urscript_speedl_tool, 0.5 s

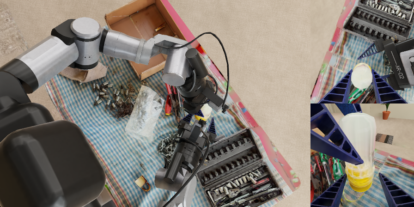R 174 1217 208, 38 37 85, 91 0 -41, 71. L 176 1140 211, 43 82 -37, -65 0 -76, 42. Camera 1274, 0 98 20, 100 0 0

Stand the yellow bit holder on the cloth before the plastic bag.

speedl(in_tool([0.002, -0.005, 0.003, 0.01, -0.01, 0.02]), a=5) # right
rq_move(226) # right
speedl(in_tool([0.001, -0.001, -0.002, 0.00, 0.00, 0.00]), a=5) # left
rq_move(255) # left
